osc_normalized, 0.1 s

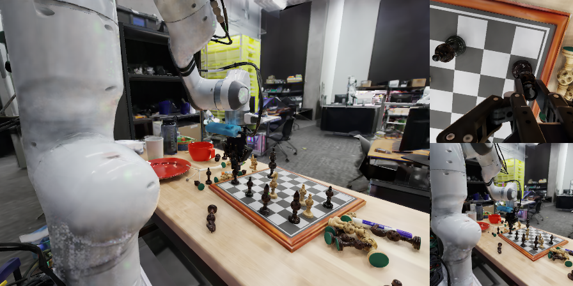R 487 170 88, -1 0 -100, -2 100 0, 16. Camera -32 -309 361, 63 73 -25, 75 -66 -1

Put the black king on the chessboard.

[0.002, 0.001, 0.004, 0.000, 0.000, 0.000, -0.10]
